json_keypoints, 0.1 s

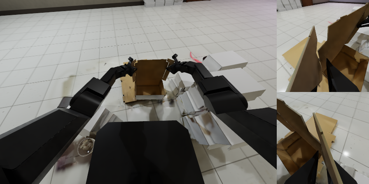R 731 -249 322, 60 48 -63, 63 -78 1, 19. L 737 43 317, 62 -65 -45, -73 -69 -1, 18. Base. Camera 217 27 818, 49 -1 -87, -3 -100 0
{"right": {"points": [658.7, -306.5, 397.8, 718.9, -233.4, 321.4, 743.5, -263.7, 321.9]}, "left": {"points": [662.8, 120.4, 371.3, 723.0, 29.8, 317.2, 750.9, 56.2, 317.5]}, "base": [0.0, 0.0, 0.000]}

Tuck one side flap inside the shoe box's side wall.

{"right": {"points": [657.6, -307.7, 398.7, 721.7, -239.5, 322.4, 738.5, -260.0, 322.8]}, "left": {"points": [662.6, 121.8, 371.5, 727.0, 35.4, 317.1, 745.9, 53.3, 317.3]}}
